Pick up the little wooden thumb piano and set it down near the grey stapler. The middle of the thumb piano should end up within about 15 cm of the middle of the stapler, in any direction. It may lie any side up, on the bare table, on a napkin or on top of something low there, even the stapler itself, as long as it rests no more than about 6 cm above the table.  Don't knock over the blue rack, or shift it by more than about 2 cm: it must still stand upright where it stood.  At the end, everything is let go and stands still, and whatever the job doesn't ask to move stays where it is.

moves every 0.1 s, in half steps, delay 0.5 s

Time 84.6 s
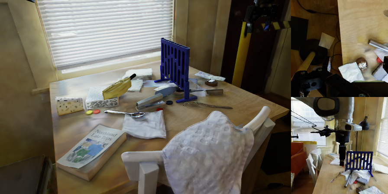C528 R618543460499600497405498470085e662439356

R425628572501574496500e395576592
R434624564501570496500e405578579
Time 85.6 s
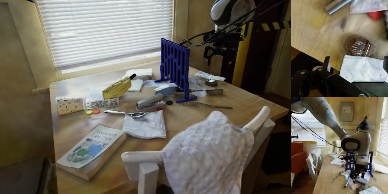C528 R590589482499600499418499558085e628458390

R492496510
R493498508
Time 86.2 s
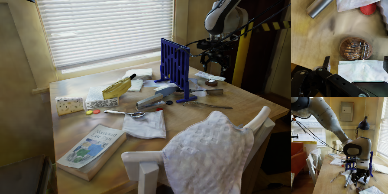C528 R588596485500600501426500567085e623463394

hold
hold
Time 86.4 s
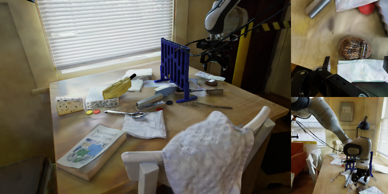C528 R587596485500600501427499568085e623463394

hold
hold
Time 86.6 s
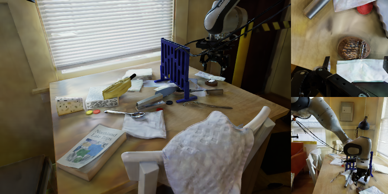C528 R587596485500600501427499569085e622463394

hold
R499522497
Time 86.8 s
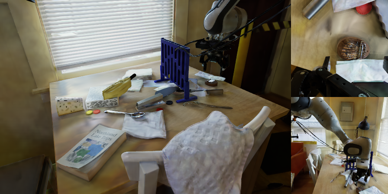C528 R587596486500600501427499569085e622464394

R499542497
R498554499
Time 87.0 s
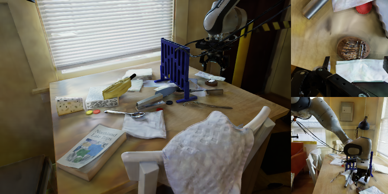C528 R587597486500600501428499569085e622464394

R495558502
R492552503
R492542505
R492532505
R493524506
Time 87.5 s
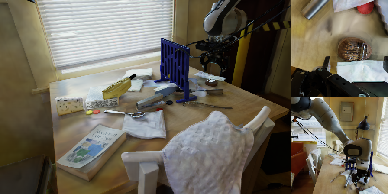C528 R588600485500600501428500570085e621465395

R493520506
R494520504500496504500
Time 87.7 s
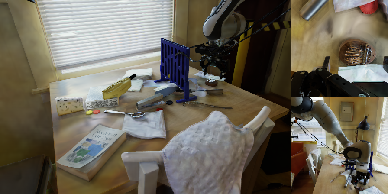C528 R588603485501600500428500570085e620467396

R494522504500496504500
R494518504500496504500
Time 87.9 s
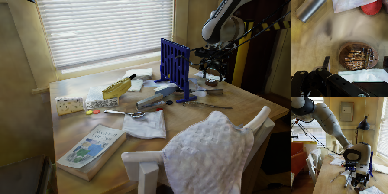C528 R587606485501600501429501570085e618469397

R496512505500496504500
R496506505500496504500
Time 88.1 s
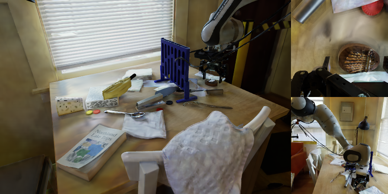C528 R587608485501600501429501570085e618470397

R496504505500496504500
R496502505500494504500
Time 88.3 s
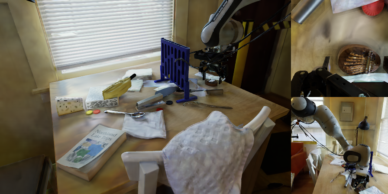C528 R587609485501600501429501570085e617471398

R497502503500494504500
R497502503
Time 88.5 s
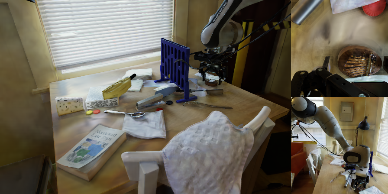C528 R587611485502600501429501570085e617472398

hold
hold
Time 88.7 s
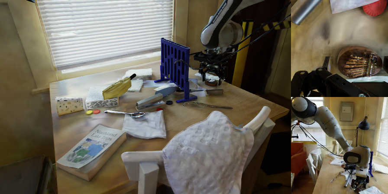C528 R587611485502600501429501570085e617472398

hold
hold
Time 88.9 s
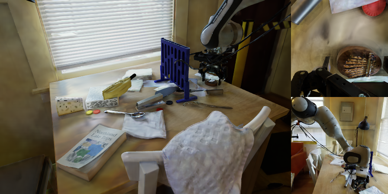C528 R587611485501600501428500570085e617472399

hold
hold
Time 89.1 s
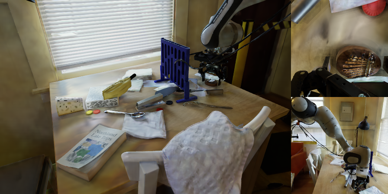C528 R586611485500600501427499569085e618472399

hold
hold
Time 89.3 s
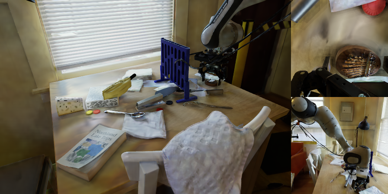C528 R586611486499600501427499568085e618472399

R503498499500502500460
R503500499500502500460
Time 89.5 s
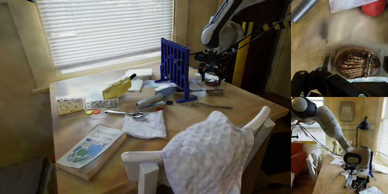C528 R586611486499600501427499568085e618472399

R503500499500500500460
R503500499500500500460
R503494497498500499460
R503494497498500499460
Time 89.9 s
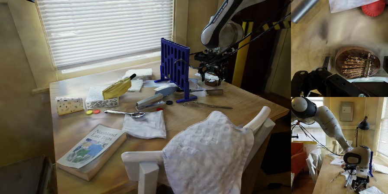C528 R586611485499600501427499568084e618472399

R503494497498500499460
R503494497
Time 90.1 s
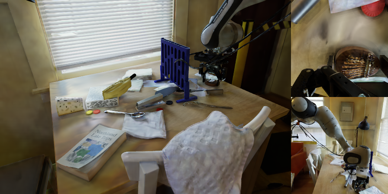C528 R586611486499600501427499568071e618472399

R503494497
R503494497
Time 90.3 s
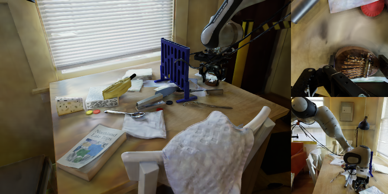C528 R586611486499600501427499568071e618472399

R503494497
R496492488
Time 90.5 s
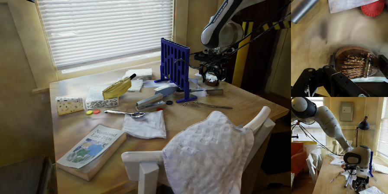C528 R586611486499600501427499568070e618472399

R492488477
R486468464
R485450451
R492422432
R506398419
R521396397
R533400378
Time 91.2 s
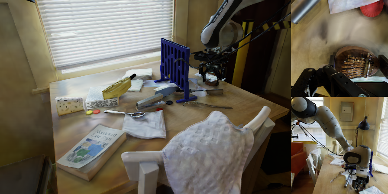C528 R585611485499600501427499568071e618471399

R533432399
R527462425
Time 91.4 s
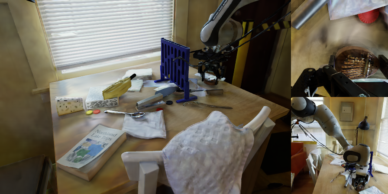C528 R583606483498600500426498568070e619468396

R524484456
R519498478502502494490
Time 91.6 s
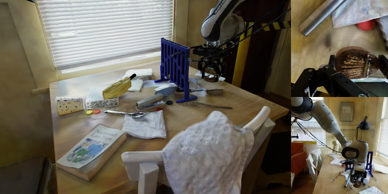C528 R582601479498600500426498568070e620464393

R515502489502502494490
R510502491504502495490
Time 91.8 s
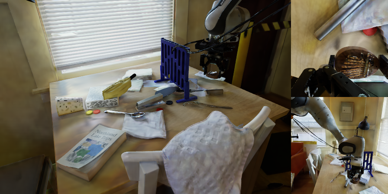C528 R583592471498600500427498568070e624457386

R505500493
R501498496
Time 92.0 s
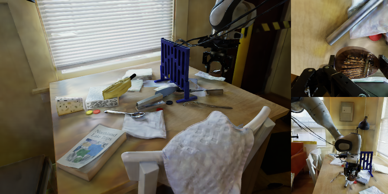C528 R584590468497600499427498568070e627454383

R500496500
R501496503
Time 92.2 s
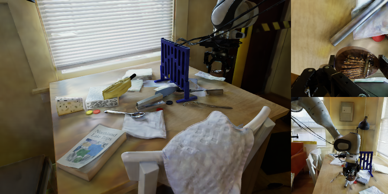C528 R585590466498600499427499568070e627453383

R500498504
hold
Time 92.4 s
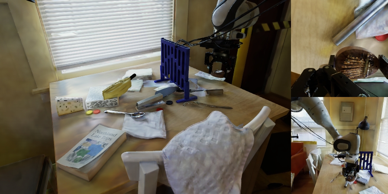C528 R586591466499600499427500568070e627453382

hold
hold
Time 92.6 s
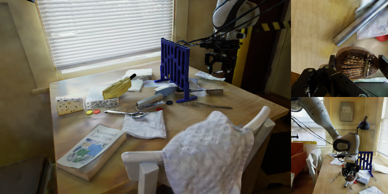C528 R586591465500600500427500569070e627453382

hold
R505502472
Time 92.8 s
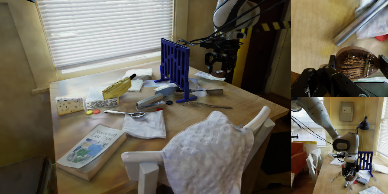C528 R586590465500600501427499569070e628453381

R510502442
R512500432
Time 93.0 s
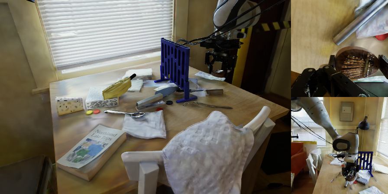C528 R586590465499600501427499569070e628453381

R511496416
R510492409
R508490402
R500490397
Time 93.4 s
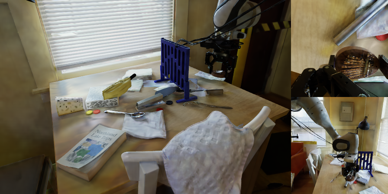C528 R587591463500600501427499569070e628452381

R491490396
R486490398499504502490
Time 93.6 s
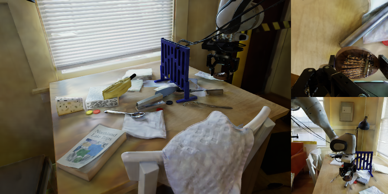C528 R587592459500600501427500568070e629451379

R476490403
R465490409
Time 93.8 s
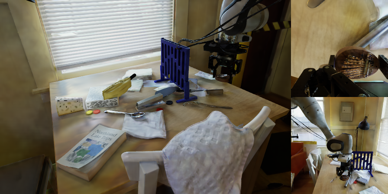C528 R588592453500600501427500568070e631449376

R457490412
R446492419
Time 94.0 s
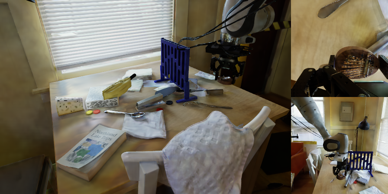C528 R587592445500600501427500568070e634447373

R439492425
R433494431
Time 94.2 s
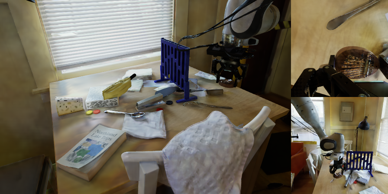C528 R586592438501600501427500569070e636445370

R426494441
R420496447
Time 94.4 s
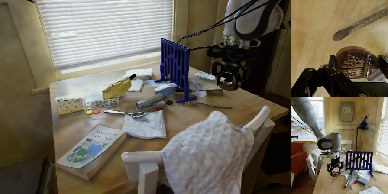C528 R584591431501600500428500569070e637444368

R414498456
R404500471500504500490
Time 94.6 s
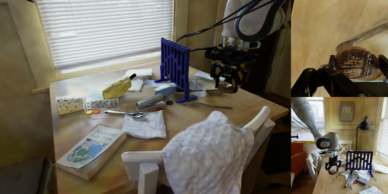C528 R580591424500600500428500569070e637443366

R400506482
R394514491
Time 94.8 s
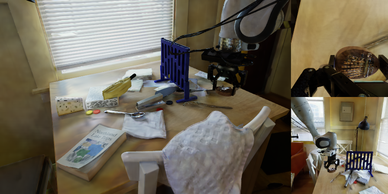C528 R575591418500600500428500569070e637443364

R393518505498504495490
R392522518496504494490
